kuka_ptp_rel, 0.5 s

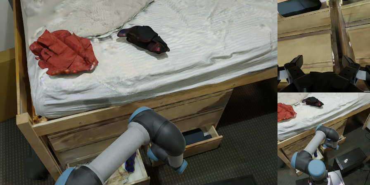R joints -218 13 65 -201 -63 147, 704 -240 -437, 66 5 -75, -7 100 0, 85. Camera -202 -103 1106, 60 0 -80, 0 -100 0

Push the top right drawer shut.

END
